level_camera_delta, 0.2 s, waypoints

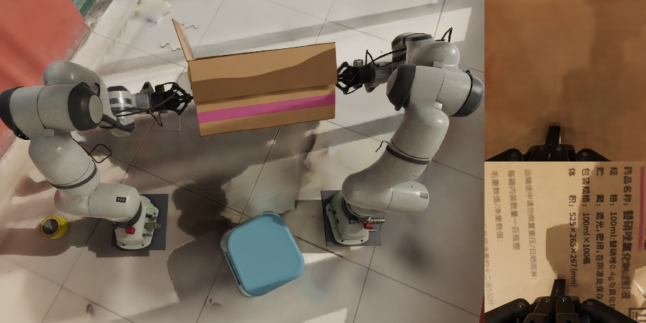R 346 1034 661, -99 10 -9, 13 59 -80, 0. L -201 1024 575, 99 -2 13, -11 -58 80, 0. Camera 1335, -1 96 29, 100 1 0

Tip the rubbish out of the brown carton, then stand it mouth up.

R511517486514497504500 L537517490515501501500
